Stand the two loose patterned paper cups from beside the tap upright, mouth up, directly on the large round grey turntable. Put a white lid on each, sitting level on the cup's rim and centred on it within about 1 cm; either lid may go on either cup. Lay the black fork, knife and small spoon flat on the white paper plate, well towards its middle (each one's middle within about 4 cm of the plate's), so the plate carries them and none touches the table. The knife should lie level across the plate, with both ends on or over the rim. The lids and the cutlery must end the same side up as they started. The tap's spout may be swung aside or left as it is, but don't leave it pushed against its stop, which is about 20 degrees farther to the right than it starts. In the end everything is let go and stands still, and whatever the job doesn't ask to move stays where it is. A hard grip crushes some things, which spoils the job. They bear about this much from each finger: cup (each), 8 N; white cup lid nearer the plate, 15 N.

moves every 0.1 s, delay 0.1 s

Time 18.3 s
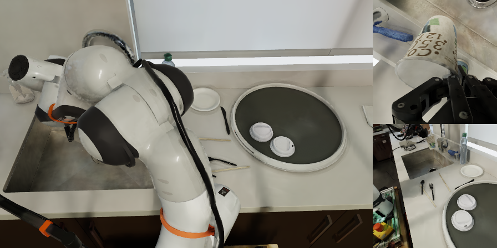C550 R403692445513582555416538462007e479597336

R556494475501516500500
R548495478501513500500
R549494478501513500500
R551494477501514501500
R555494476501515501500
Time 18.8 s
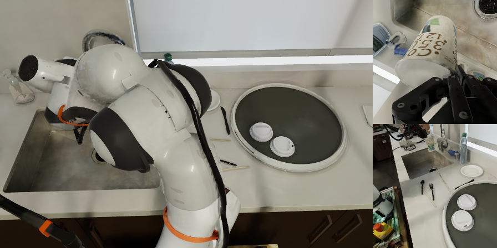C550 R417691439519583552411537474007e487592330

R547495479501513501500
R549494479501513501500
R551494479502513501500
R556495478502514501500
R548495481502512500500
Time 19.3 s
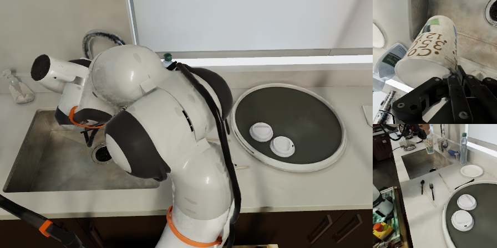C550 R432689434525584549407535487007e495589325

R550494482501510500500
R551494484501509500500
R556494484502509500500
R548495486502507500500
R550495487502505500500
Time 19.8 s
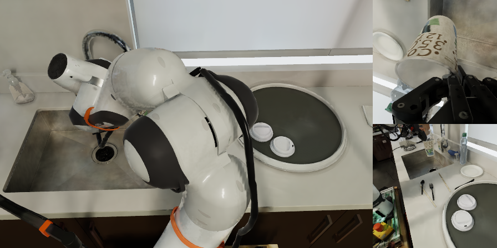C550 R447687431528584546406534495007e503588319

R551494489502503500500
R555494490
R546495491
R546497493
R547498495
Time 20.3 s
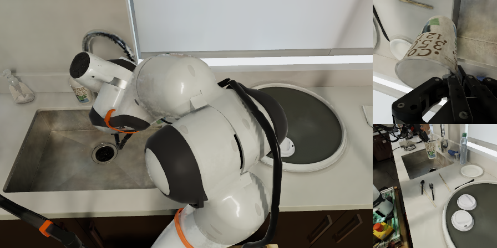C550 R463685429531583546406534500007e512587312

R551499496501500500500
R543499496
R543500497500501500500
R544501499500501500500
R548502501501502500500
